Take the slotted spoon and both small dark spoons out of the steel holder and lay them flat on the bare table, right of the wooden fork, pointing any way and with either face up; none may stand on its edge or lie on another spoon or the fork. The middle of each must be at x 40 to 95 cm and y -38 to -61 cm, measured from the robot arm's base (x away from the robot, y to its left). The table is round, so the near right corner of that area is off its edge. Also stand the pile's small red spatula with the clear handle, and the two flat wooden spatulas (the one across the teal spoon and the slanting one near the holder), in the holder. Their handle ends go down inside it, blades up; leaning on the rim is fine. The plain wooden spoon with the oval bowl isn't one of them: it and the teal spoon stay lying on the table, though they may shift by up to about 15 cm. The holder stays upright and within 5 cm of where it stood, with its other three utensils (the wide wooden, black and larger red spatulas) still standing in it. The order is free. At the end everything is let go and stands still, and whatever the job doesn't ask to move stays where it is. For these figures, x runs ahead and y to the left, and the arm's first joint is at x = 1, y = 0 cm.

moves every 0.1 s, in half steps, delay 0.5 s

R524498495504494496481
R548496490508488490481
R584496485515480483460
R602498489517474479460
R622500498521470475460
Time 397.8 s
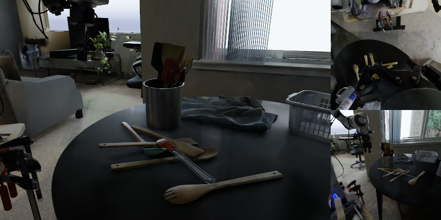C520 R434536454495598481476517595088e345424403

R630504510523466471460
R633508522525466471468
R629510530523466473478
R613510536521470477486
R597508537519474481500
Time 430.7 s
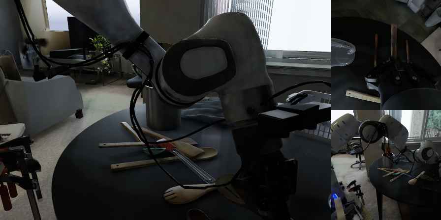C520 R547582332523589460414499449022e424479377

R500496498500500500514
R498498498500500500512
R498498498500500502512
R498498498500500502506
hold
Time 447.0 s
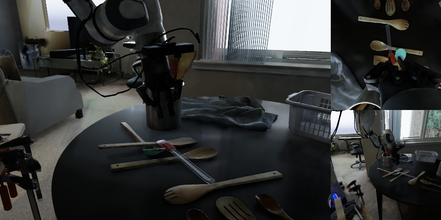C520 R502567417521593470413504452030e396439406

hold
hold
hold
R498522504
R496544506
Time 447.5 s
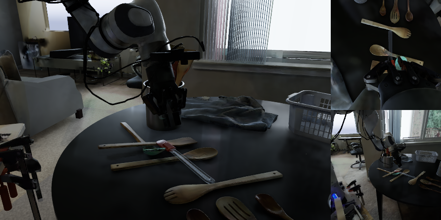C520 R506571412524589462417498444030e400442408

R502570500
R512576492
R518558485
R516542485
R512524488
R510524490
R508514496
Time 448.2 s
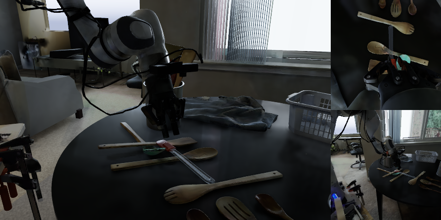C520 R505581413523590463417498444030e404446409

R506504498
R502498500500502498470
R500498500500502498470
R500500500498500500472
R500500500500500500481
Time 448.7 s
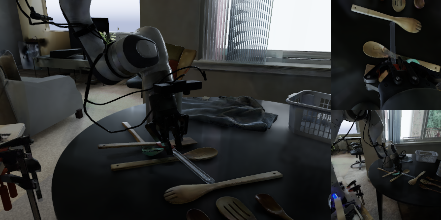C520 R507590410524590463417498444030e410452409

R500500500500500500482
R500500500500500500482
hold
hold
hold
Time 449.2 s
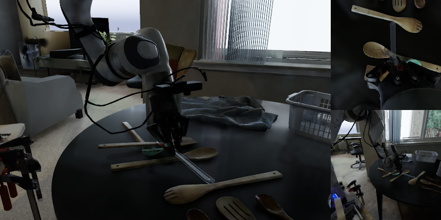C520 R508591410524589462417499444018e411452409

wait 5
R500482500
R500464502
R497436516510510500490
R493426526520516501490
R489414540532524503490
R488412548540532503490
R488408556542534505490
R488408556542534505490
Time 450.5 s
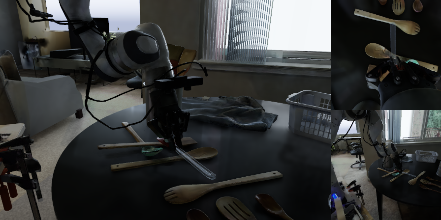C520 R508585410524590463416500446018e408450408

R490408556544534503490
R490408556544534503490
R488408554544536503490
R490406556542534503490
R490406556542534501490
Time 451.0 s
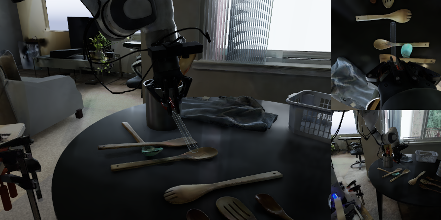C520 R506562423516598488405512473018e397439403

R490408556544536503490
R490410560544536503490
R490408566542534501490
R489424588534528499490
R490442604526524499490
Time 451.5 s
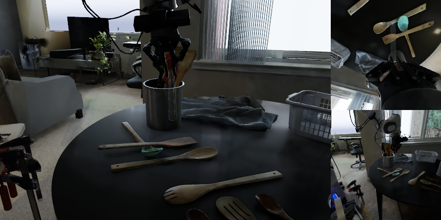C520 R504537438516596522402514511018e384432401

R496474604514514500490
R499492592506506500490
R502500566
R506500552
R505500522
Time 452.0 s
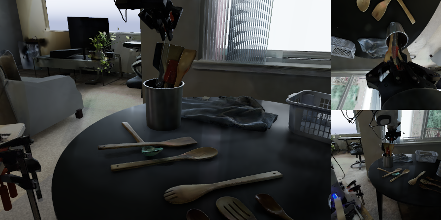C520 R501514458525583549410502543018e373428403

R504500504
R506500494
R504500496
hold
hold
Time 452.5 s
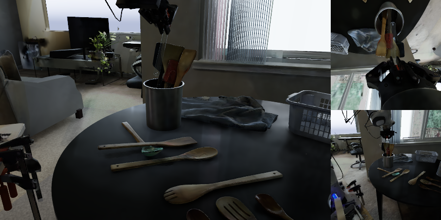C520 R500512478527581552412500547018e374428406

R500520498
R498540496
R496568494
R494578494
R492592492
R494600492
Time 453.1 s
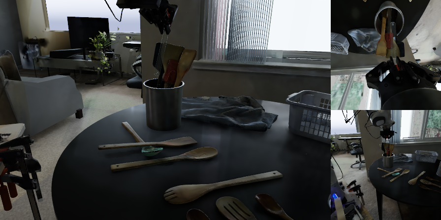C520 R500512477527581552412500547018e375428406

R496590496
R500574500
R500550502
R502540500
R502530500
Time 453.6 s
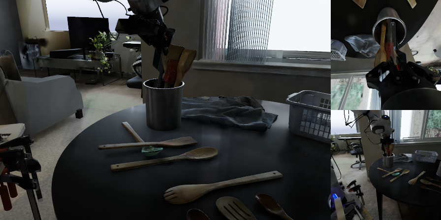C520 R498532475527581551412499547018e381431406

R502526500
R502514502
R502504502
hold
hold
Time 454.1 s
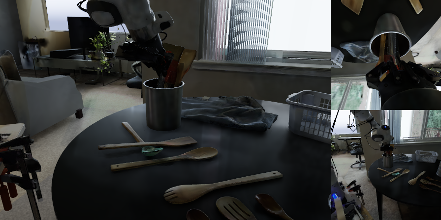C520 R498548475527581551412500547018e389435406

hold
R500498500500500500518
R500498500500500500518
R500500500500500500518
R500500500500500500511
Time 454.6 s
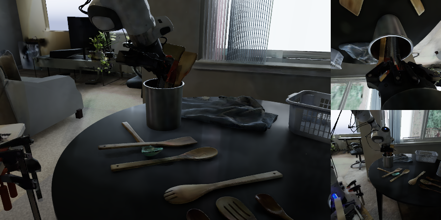C520 R498551475527581551412500547018e392436406

hold
hold
hold
hold
hold
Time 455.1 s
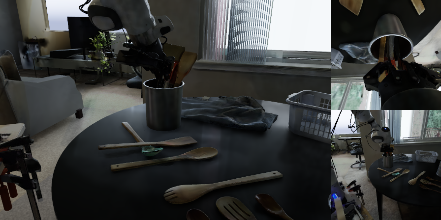C520 R498551475528581552412500547034e391436406

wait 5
R494484488
R487468478
R474448455496504506500
R466442443492506510500
R463464425481514523500
R463488419475522531500
R475510421469524535500
R482514429471522533500
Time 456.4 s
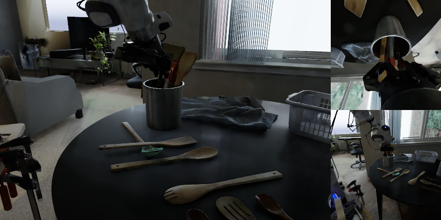C520 R497547472528581551412500548036e387434405

R494520436471522533500
R500530440471522533500
R512542448469522533500
R520546451471524533500
R531552457471524533500
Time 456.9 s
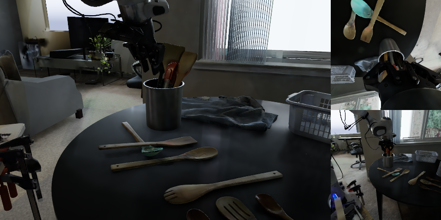C520 R489541454516593534421491561036e376429404

R535558457471522533500
R537558461471522533500
R535556463471522533500
R531546467475518529500
R529538473479516523500
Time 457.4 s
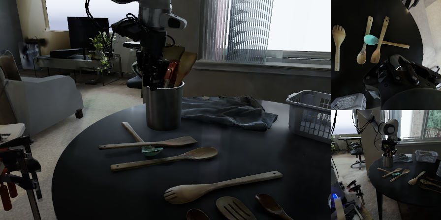C520 R489552438488599505442488580036e392437403

R521524479485512517500
R515516483488508512500
R508506492494504506500
R504500498
R500494500
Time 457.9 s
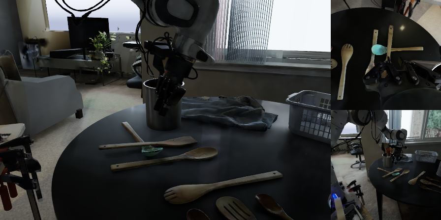C520 R496568428459591488461495592036e415458407

R500496500
hold
hold
hold
hold
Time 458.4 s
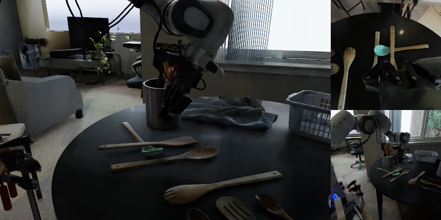C520 R498571425452587485466498594036e422469408

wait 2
R500522504
R500544508500502496500
R496572508
R486578504502502496500
R482562499
R482544495
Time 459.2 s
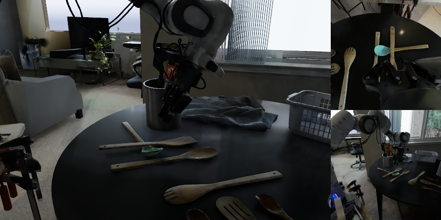C520 R498571425452586484466498594036e422469409

R486526494
R488522494
R492514498
R498504498
R500498500500500498464
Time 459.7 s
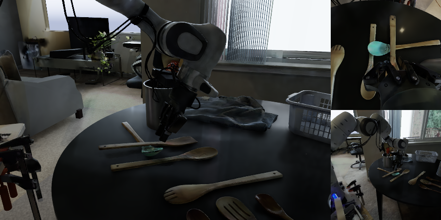C520 R496588426454587485467499594036e423472409

R500498500500500500464
R498500500500500500467
R500500500500500500475
R500500500500500500476
R500500500500500500476
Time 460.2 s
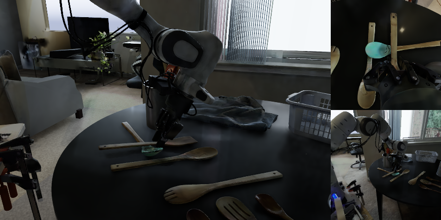C520 R494591425454588486467498595035e423472408

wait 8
R500482500
R500466500
R500434508506496490490
R501418516511492482490
R497408524519490471490
R497408530523488465490
R499412532525486461490
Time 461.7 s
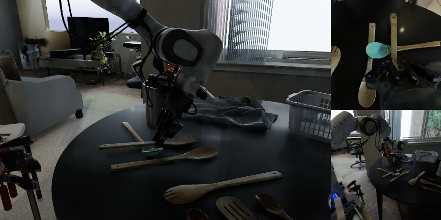C520 R494589425454588485467499595024e422469408

R495408532525486461490
R499408532525486463490
R499408530525486463490
R501408534527486463490
R499406534527486461490
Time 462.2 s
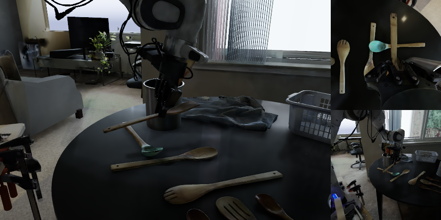C520 R496567431477597495458494591024e407449405

R501406532525486461490
R501406532525486461490
R503406538527484463490
R505404540527484463490
R520414561523486465490
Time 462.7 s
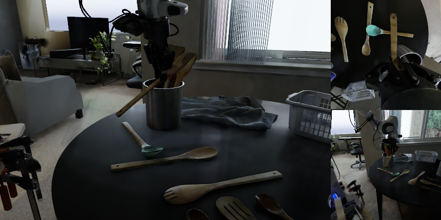C520 R497541441511598517444492582024e383432403

R531424583521490467490
R543458591513494480490
R547480584508496490490
R542498561
R534498547
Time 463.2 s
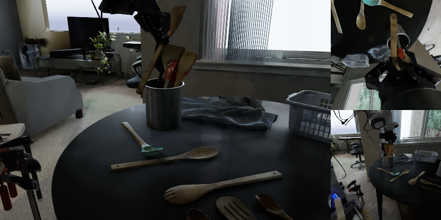C520 R499516451539583541430497572024e366426405

R515498520
R506496506
R502498494
R500498496
hold
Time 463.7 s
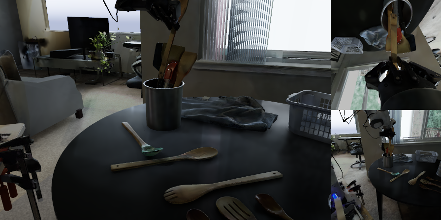C520 R508508472546573550427500568024e372428407

hold
hold
hold
hold
hold
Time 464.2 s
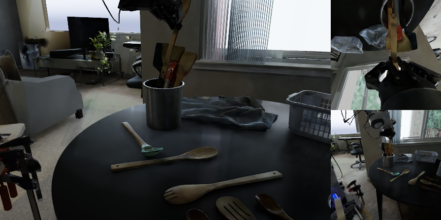C520 R509508473547573550427500568024e374428407

R500520498
R500540494
R500568492
R502582492
R500596490
R502602488
R504590492
R504574498
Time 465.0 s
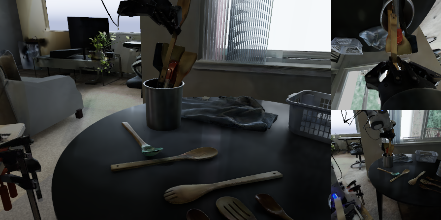C520 R509511473546573550427500568024e375428407

R504548504
R504540504
R506530502
R504528502
R504514502
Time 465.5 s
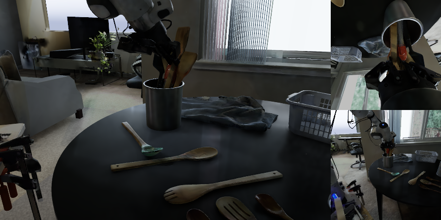C520 R508538469546574549427500568024e387434407

R504502504
R504496504
R502498502
hold
R502498500500502500514
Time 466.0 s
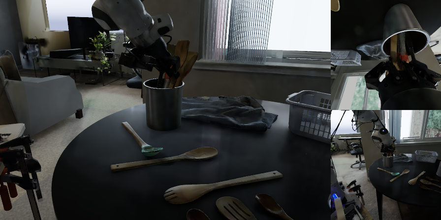C520 R508548469546574549427500568024e394438406

R502500500500500500511
R500500500500500500511
R500500500500500502505
hold
hold
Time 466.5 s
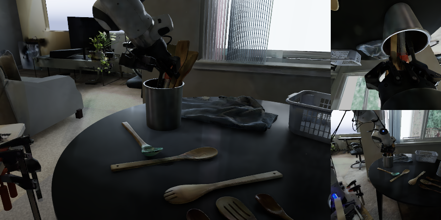C520 R509547470547573549427500569024e395438406

hold
hold
hold
hold
hold
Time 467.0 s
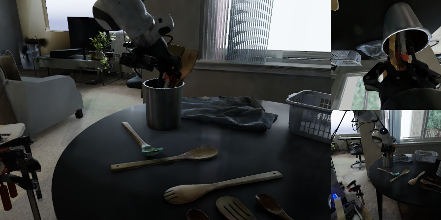C520 R509547470546574549427500569036e395438406

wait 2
R492488490500500500506
R481474483500500500506
R469452469502500500519
R461442463502500500514
R456430455500500500529
R452422456500500500522
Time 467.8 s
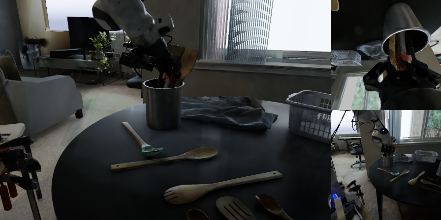C520 R509547470546574549427500569036e393437406

R459428461500500500526
R465442467500498500517
R479464477498498502515
R483472483500500502507
R492486492500500500506
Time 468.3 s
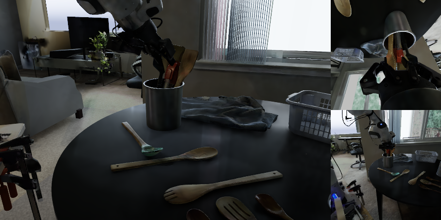C520 R500533461547573549428500569061e377429406

R496498496
R502504500
R504502500
hold
hold
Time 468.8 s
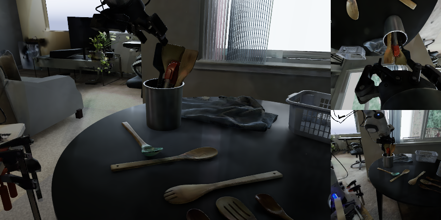C520 R493520454547573550427500569088e360425407

hold
hold
hold
hold
hold
hold
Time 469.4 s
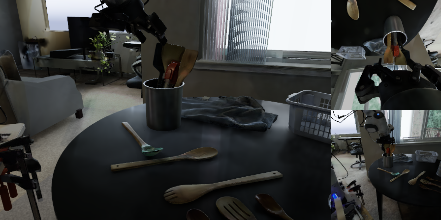C520 R493520454547573550427500569088e359425407

hold
hold
hold
hold
hold
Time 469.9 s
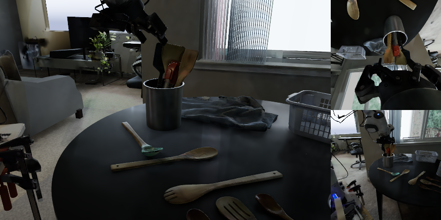C520 R493520454547573550427500569088e359425407

hold
hold
hold
hold
